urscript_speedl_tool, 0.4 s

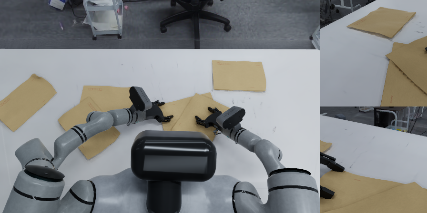R 184 925 424, -47 58 67, 82 0 58, 64. L 22 928 443, 69 60 39, 49 0 -87, 64. Camera 944, 0 89 45, 100 0 0

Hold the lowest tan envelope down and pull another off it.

speedl(in_tool([-0.041, 0.023, -0.054, 0.00, -0.02, -0.01]), a=5) # right
rq_move(0) # right
speedl(in_tool([-0.001, -0.001, -0.001, 0.00, 0.00, 0.00]), a=5) # left
rq_move(0) # left
